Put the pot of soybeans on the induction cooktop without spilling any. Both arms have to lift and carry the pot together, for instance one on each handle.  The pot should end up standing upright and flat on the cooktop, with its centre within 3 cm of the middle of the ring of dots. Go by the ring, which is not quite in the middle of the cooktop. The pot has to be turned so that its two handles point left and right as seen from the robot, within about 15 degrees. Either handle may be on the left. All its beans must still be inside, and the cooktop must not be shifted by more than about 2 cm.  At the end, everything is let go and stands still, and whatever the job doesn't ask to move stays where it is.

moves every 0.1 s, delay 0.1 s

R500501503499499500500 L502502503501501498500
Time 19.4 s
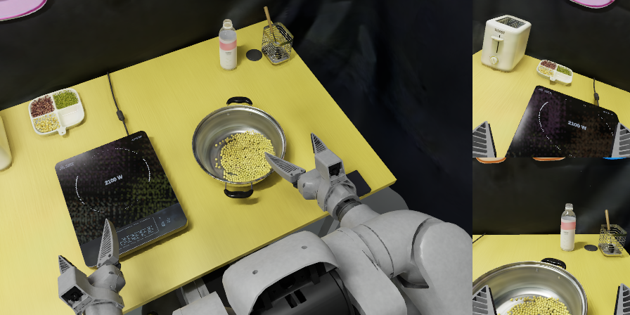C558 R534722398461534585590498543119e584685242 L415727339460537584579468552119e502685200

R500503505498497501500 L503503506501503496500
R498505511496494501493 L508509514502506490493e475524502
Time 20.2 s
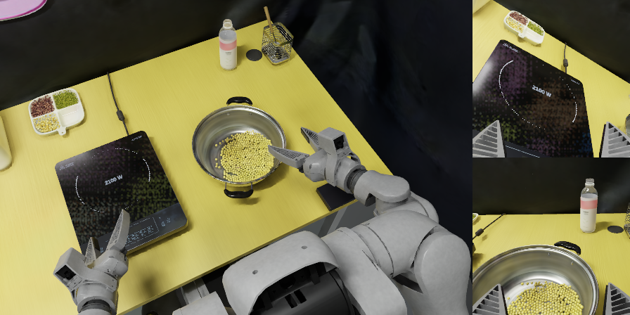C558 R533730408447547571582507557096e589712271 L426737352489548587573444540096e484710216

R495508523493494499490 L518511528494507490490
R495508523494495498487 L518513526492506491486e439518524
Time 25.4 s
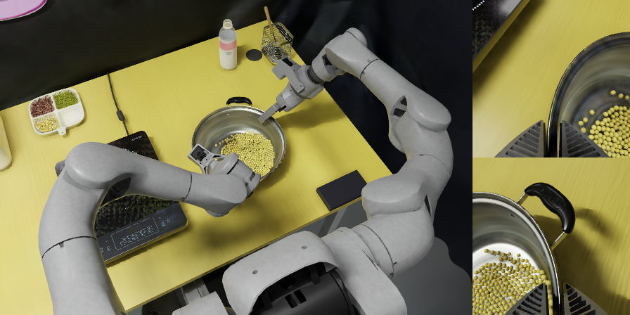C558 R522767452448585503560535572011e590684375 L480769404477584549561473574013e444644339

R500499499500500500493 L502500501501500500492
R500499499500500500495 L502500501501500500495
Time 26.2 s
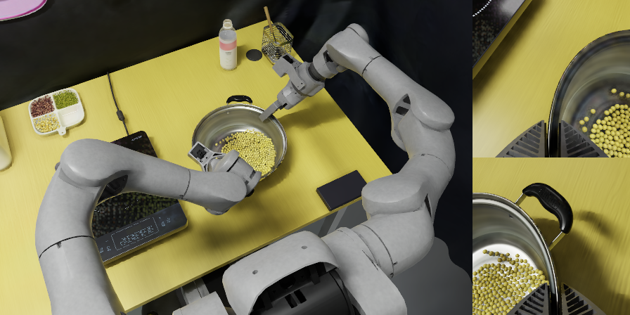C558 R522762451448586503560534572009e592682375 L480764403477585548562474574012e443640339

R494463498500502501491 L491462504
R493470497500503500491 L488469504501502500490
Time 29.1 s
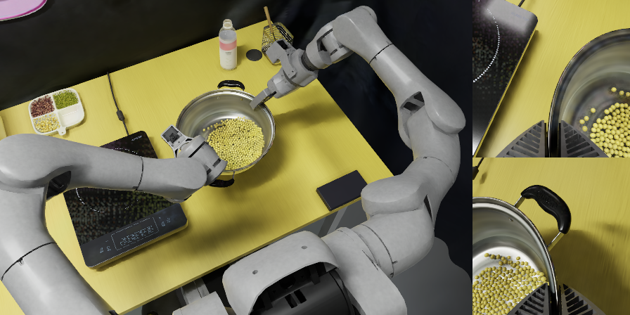C558 R513746448448585511569534564008e594680375 L467750404484584552570473566012e424626329

R480503482499508500492 L465498501501509500490
R479502482500508500492 L465497502501508500490
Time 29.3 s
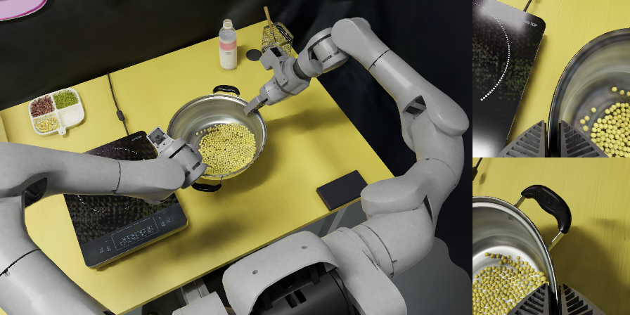C558 R508747444449585513573534559008e596681373 L459750403487584552575473561012e418623324

R478503481499508500492 L466497501500508500490
R477502481499508500492 L465497501500509500490
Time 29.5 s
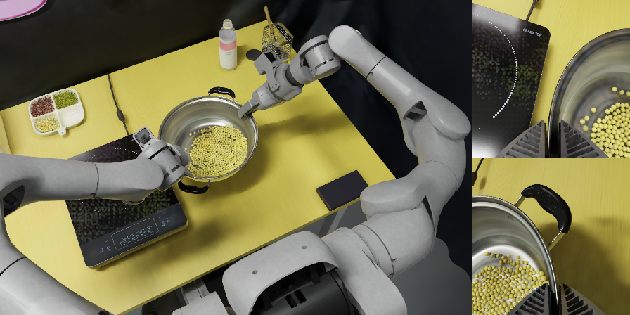C558 R504747441450585516577534554008e597683372 L453750403491584553578473556012e412621319

R476502481500508500492e507504493 L464497502501509500490e475495469
R475503479500509500492e505504494 L464498501500508500490e477498470
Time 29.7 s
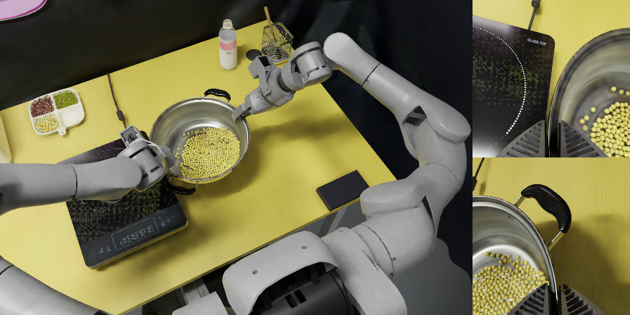C558 R501747438451585519579534551008e598684371 L448750403494584554581473552011e409619315

R475500480500509500491 L465499501500508499490
R473500478499508501491 L464499500500508499490
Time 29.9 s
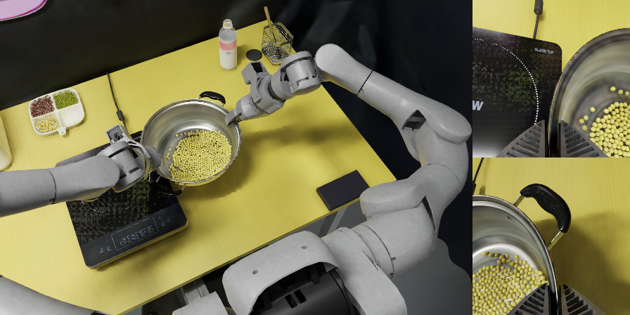C558 R495748434453585523583534544009e599685369 L439750404498584554585473545011e403619308

R471501477499508501491 L463499500500508500490
R471502477499509501491e492507501 L463499500500508500490
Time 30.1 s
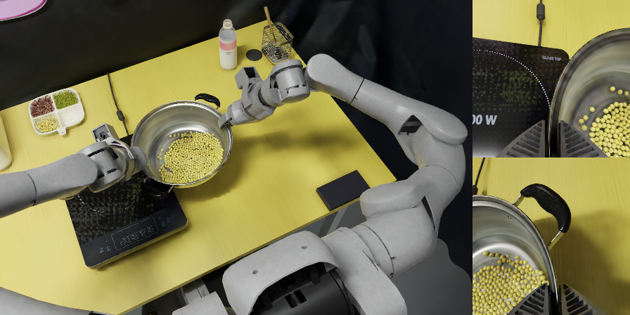C558 R490747431455585526586534538009e598687369 L432750404502584555588473539011e401618303

R470502476499509501491e496490509 L464499500499508500490
R470494481500509501491 L464498503500509500490
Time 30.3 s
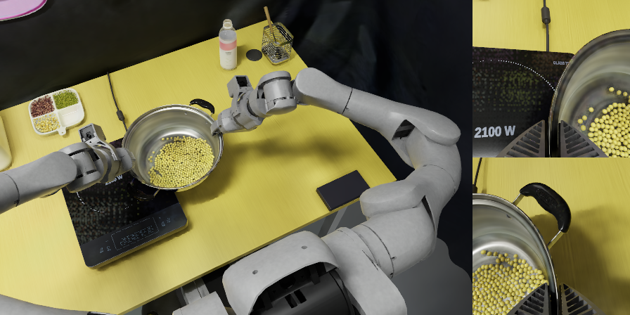C558 R484751425457586528589534531009e596688369 L425750403505584554590473533011e399617300

R468485487502509502490 L465497504500509500490e493505490
R466482489503509502490 L465498502500508499490e494507493
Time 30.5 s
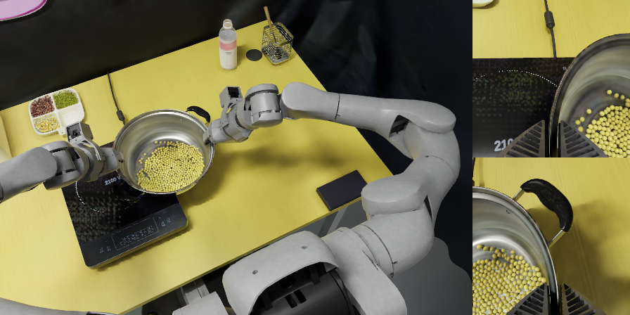C558 R480753420460587529591534525010e595683372 L418750404509584553593473526011e398617298

R464480491503509502490e471455533 L464502500500507499490
R462477493504509502490 L463503500499507500490
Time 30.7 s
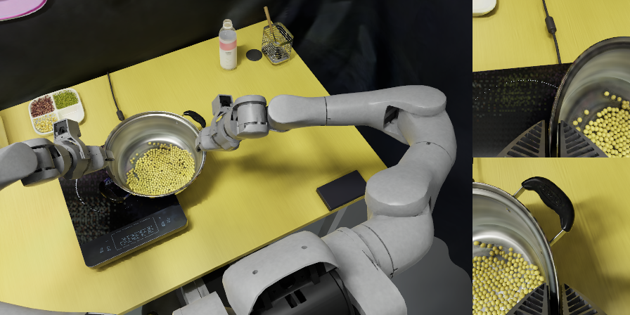C558 R476754416462587531592534520011e593678376 L413749405513584553594473521011e397618297

R461476493504509502490 L463503501499507501490
R462482488503508502490 L464506498499508501490
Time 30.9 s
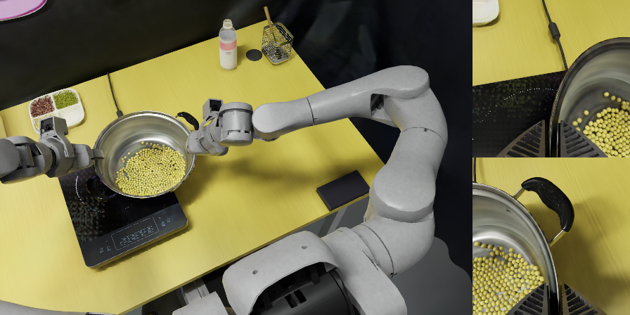C558 R468752412464587535593534512010e583669384 L405748406518583553595472513011e398619298

R463486486503508502490 L465507497498508501490
R464490485502508501490e441476511 L467507497498508501490
